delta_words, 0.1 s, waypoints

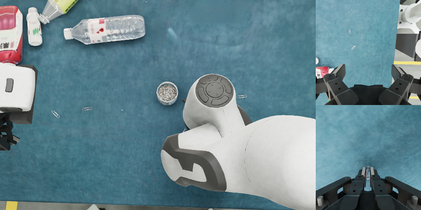R 97 977 208, -1 100 -1, -60 -2 -80, 7. L -274 708 178, 1 100 -1, -2 -1 -100, 85. Camera 1013, 0 96 27, 100 0 0

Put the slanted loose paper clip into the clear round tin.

R left 15 up 44 away 27 tipaway 1 ccw 6 tipright 1 close 7
